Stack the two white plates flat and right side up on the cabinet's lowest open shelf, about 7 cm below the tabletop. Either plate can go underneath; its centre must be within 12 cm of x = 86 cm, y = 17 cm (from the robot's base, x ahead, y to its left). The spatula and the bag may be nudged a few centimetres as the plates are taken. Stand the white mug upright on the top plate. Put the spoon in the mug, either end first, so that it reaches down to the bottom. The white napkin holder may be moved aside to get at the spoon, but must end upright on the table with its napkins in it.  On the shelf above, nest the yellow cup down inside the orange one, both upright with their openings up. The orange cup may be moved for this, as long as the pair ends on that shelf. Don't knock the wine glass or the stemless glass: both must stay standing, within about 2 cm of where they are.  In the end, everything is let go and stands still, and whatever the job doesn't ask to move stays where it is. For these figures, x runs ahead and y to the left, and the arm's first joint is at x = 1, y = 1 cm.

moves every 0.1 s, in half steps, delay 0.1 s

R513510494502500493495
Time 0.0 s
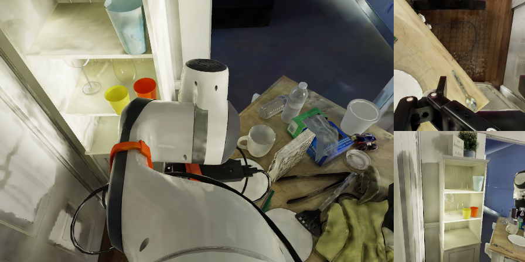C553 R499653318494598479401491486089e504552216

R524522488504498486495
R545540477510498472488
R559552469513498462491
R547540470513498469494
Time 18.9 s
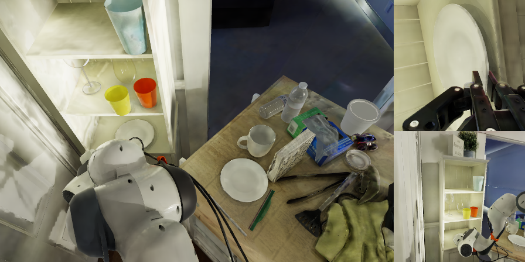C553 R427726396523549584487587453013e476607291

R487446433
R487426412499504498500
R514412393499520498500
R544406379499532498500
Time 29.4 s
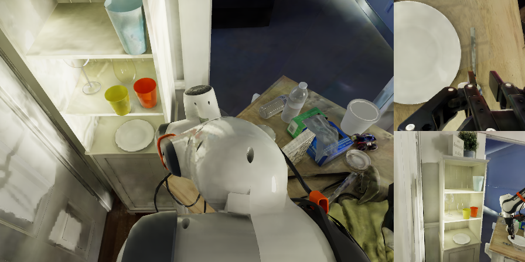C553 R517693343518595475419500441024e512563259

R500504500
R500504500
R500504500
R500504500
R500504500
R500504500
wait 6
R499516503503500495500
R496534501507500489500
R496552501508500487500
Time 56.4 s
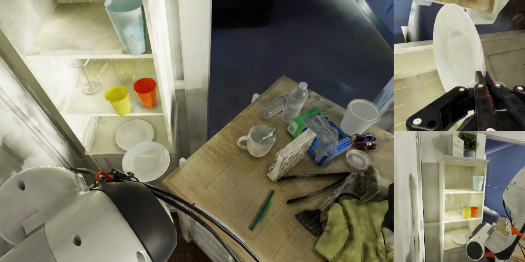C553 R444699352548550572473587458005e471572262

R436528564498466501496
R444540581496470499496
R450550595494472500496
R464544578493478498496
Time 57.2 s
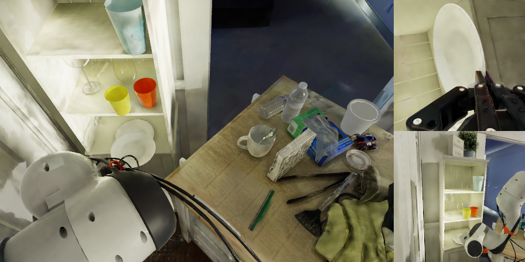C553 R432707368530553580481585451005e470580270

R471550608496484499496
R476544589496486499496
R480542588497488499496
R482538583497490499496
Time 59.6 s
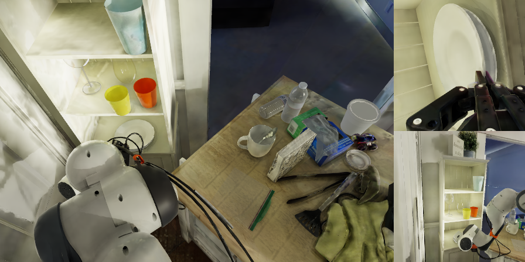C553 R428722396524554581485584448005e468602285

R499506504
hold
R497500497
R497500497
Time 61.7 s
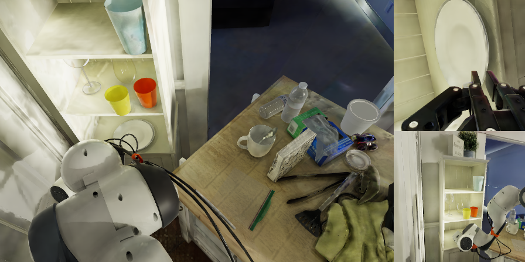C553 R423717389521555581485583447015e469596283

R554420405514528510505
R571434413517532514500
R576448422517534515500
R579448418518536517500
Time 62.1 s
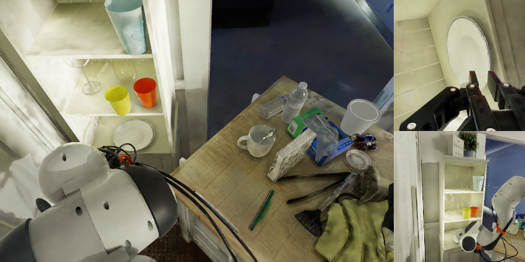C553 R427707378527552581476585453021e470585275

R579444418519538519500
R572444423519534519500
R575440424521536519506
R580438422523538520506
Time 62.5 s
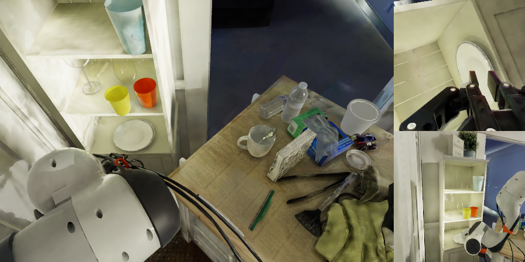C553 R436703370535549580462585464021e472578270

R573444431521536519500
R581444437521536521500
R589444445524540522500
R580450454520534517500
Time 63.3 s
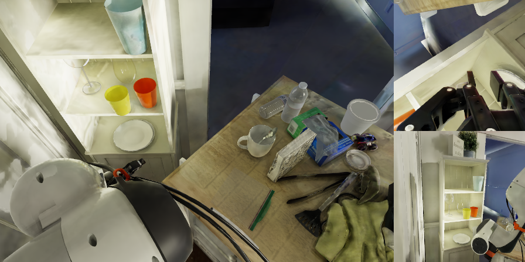C553 R455693360551544574441580494027e476569262

R601464500521536521500
R593468502519534519500
R597468507519536519500
R597470509519538521500
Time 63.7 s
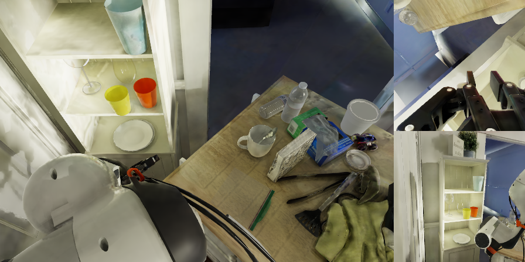C553 R467690363557542570434575509027e479568261

R587472508519536519500
R586472515519536521500
R588472519522538522500
R577476518519534521500
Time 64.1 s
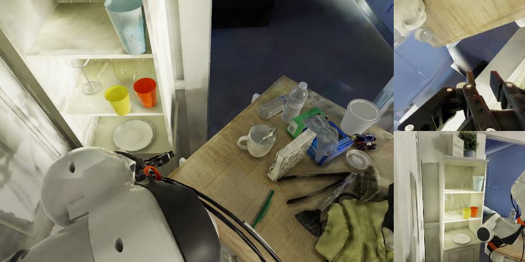C553 R480687366565542564431568525027e482567262

R581476518520534523500
R584478520520536525500
R572480517517534522500
R577480520520534523500
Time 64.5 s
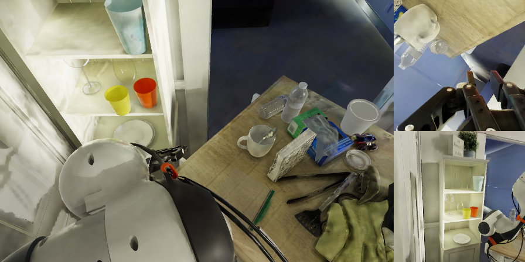C553 R492684370570542557431559542027e485567263

R578480522520536525500
R571484518520532523500
R576486520520534523500
R579486523520536523500
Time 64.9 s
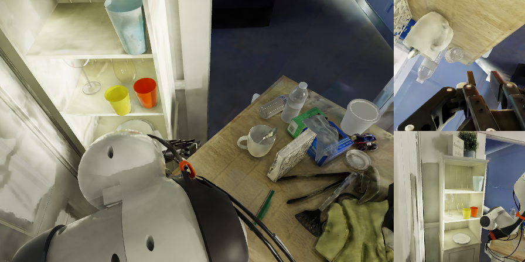C553 R504681374575544550433549556027e488567264

R570490522517534522500
R575490525518534524500
R578492528520536523500
R571496526519534521500
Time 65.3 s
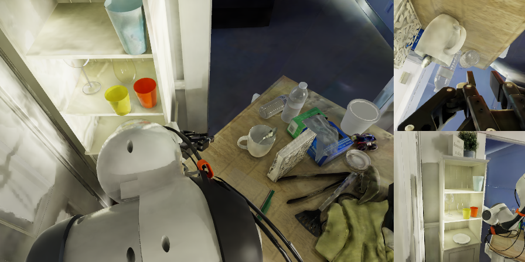C553 R515678378577548542439538569027e491567265

R574496529519534521500
R577496532520534523500
R572496530519532521500
R577496532519534521500
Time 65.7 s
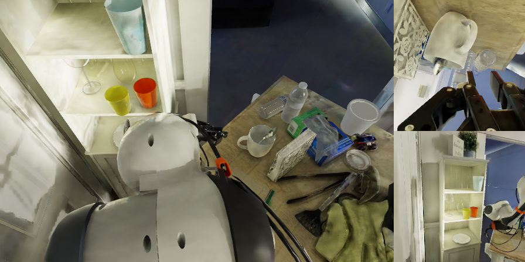C553 R527676382579551534447527581027e494569267

R580498534521534521500
R580500535521534519500
R580506535522532516500
R573510533521528512500
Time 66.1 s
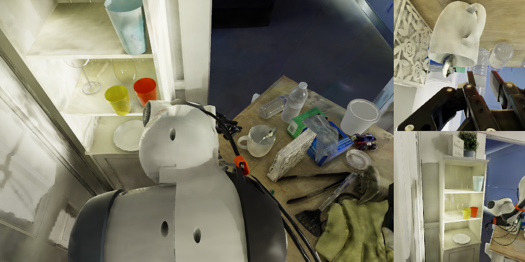C553 R540674386579555527458516589027e498570270

R562514531518524509500
R548514527515520508500
R537512524513518508500
R524510517511514507500
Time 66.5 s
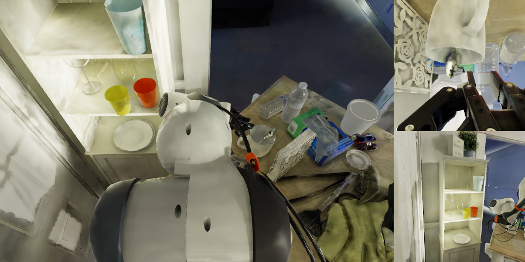C553 R550675390579556523466509594027e501574274

R521508514510514505500
R518506511510512505500
R518506511510512505500
R518506509508512506500
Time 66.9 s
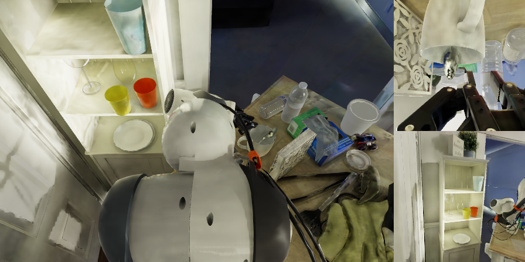C553 R553676392580556522470506595027e502575276

R518506511508510506500
R520506510508510506500
R513506508508508504500
R508506506508508504500
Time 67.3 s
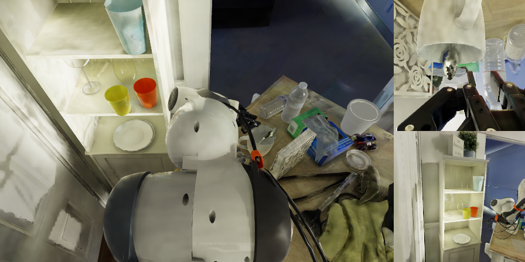C553 R556676393580557521472504596027e502576277

R503506503506508505500
R499506503505506503500
R501504502505506503500
R500504500505506503500
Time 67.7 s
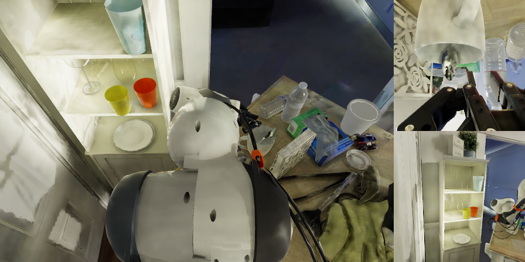C553 R557676393580557521473503596027e502577278

R500502500505506503500
hold
hold
hold
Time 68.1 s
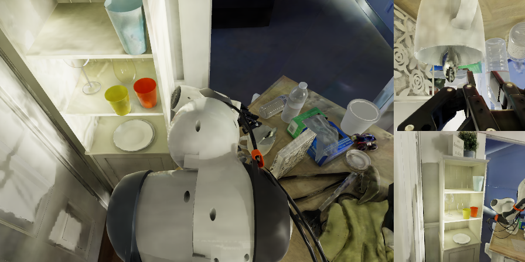C553 R557677393579558520476500597027e502577278

hold
hold
hold
hold
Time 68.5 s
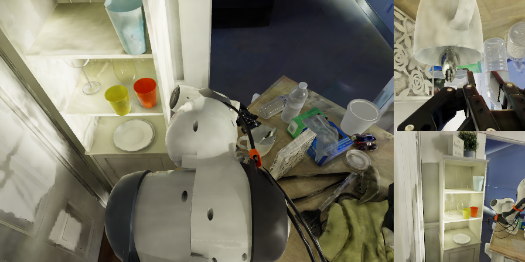C553 R556677393579557520476500597027e502578278

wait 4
R511516503
R521528506
R523530507
R524532509
R521530512
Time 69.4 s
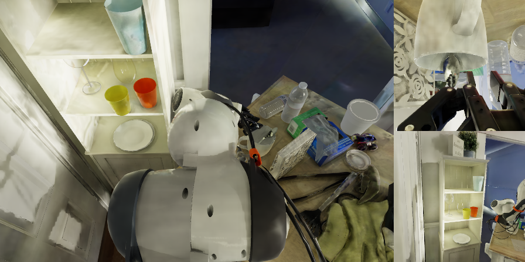C553 R559680393580558519476501597027e502579279

R518526511
R516522512
R514514510
R512512511
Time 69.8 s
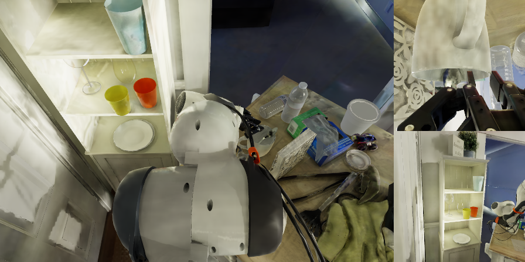C553 R560684393579558518477501597027e502581281

R512512511
R511516509
R511516509
R511512509
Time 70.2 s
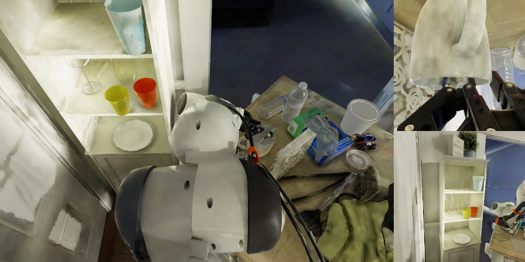C553 R561686393579558518477501597027e503582282

R509506510
R509500510
R507498510
R506498506500496500473
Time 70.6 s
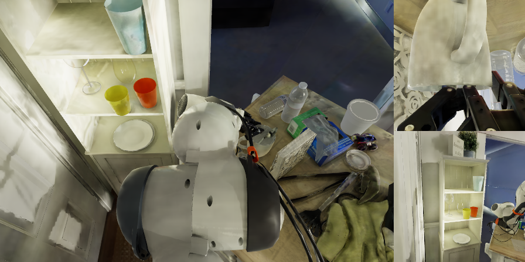C553 R561687394580558519477501597027e503583283

R503500503500498500473
R501502502500498500477
R497502499500500500487
R497502499500500500489
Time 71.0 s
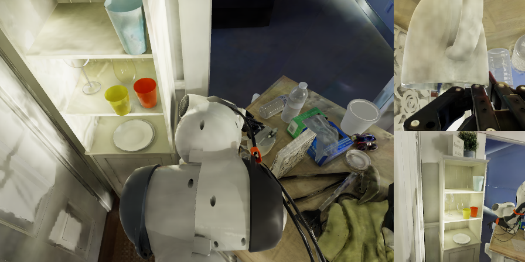C553 R562687395579557520475500597011e504583283

R497502497500500500489
R499502496500500500489
R499502496
R499502496
R499502496
R499502496
R499502496
R499502496
R499502496
R499502496
R499502496
R499502496
R499502496
R499502496
R499502496
R499502496
R499502496
R499482496
R496462495
R464442486498498501490
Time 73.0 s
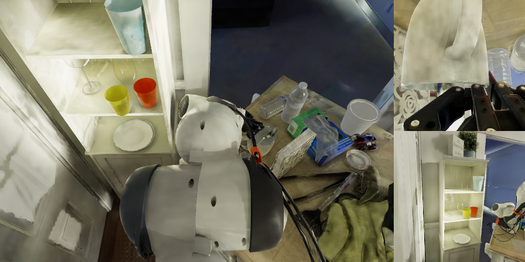C553 R562687395579557521475500597011e504583283

R432424477498494501490
R409428472498488501490
R401434464499482498490
R403442459499480496490
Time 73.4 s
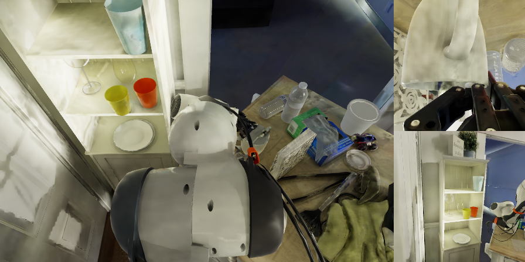C553 R553684394577559524471500596010e502580280

R432450465500484494490
R435454468500482494490
R434456470501480496490
R424456472501478496490
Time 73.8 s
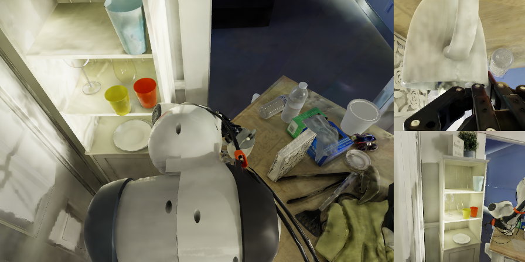C553 R539683389575559530463501593010e498574274

R436454478503480497490
R433454479503480497490
R428454479503478497490
R421456477503476497490
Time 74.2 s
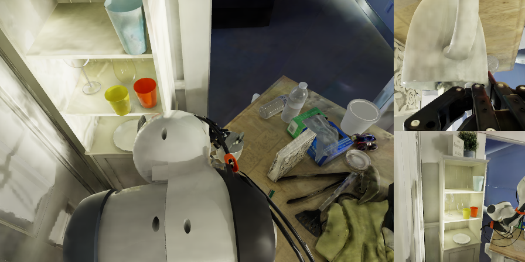C553 R528684385572559537454501589010e495571270

R436456482503480497490
R433454481503480497490
R429454482503478497490
R421456481503476497490
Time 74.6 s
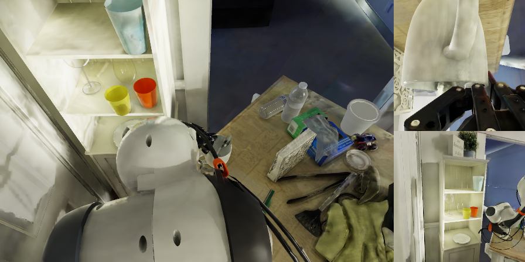C553 R516684381569559543446501584010e493568266

R434456485503480497490
R432456484503480497490
R430456484503478497490
R421456483503476497490
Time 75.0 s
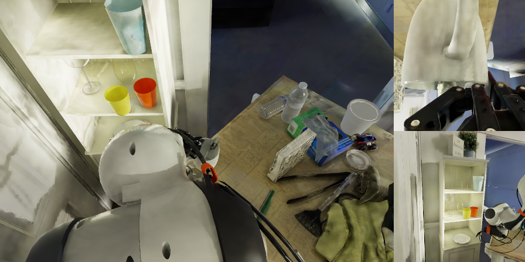C553 R505684377564559550438501579010e491566263

R435456487505480496490
R431456488505480496490
R427456489505478496490
R419458490505476496490
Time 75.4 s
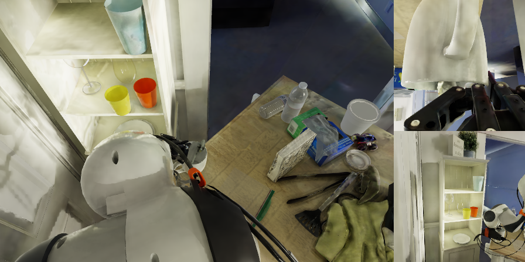C553 R493685374559559556431501572010e489565260

R433458494505480496490
R429460495506480498490
R426462498506478498490
R416462499505476496490
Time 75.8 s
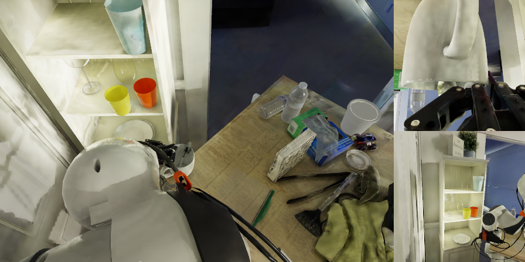C553 R481685371553558562424501565010e487564258

R432462503505480496490
R427464506505480496490
R424466511506478498490
R414470512506476498490
